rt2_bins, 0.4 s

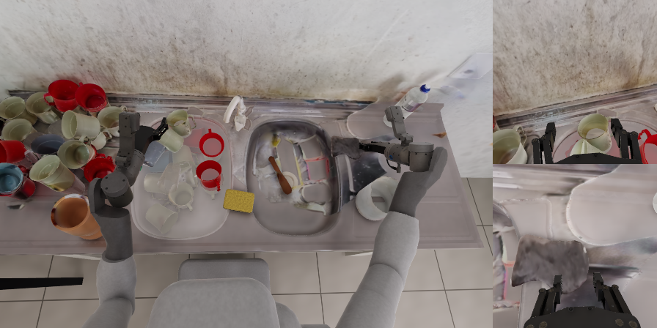R 570 -508 177, 55 7 -83, 13 -99 0, 40. L 571 226 307, 96 -14 -26, -15 -99 -2, 72. Camera 135 2 1046, 37 -7 -93, -1 -100 8

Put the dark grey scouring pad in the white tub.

0 129 127 127 128 130 128 115 128 128 128 128 128 128 0
